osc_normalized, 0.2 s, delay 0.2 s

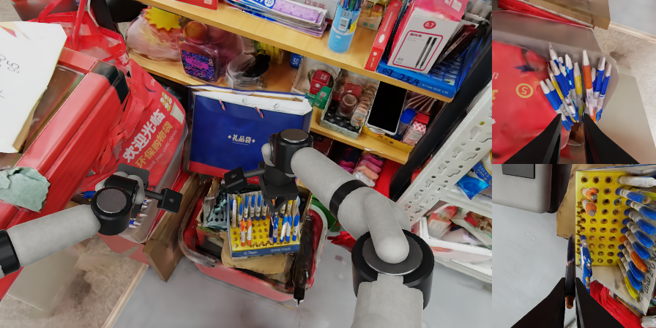R 466 -158 124, -33 1 -94, 93 15 -33, 8. L 481 163 114, 20 20 -96, -97 19 -16, 19. Camera 101 -82 970, 49 -1 -87, 1 -100 2

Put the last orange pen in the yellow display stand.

[0.015, 0.006, -0.022, 0.000, 0.000, 0.000, 0.95, 0.034, 0.024, -0.032, -0.018, 0.040, 0.094, 0.54]
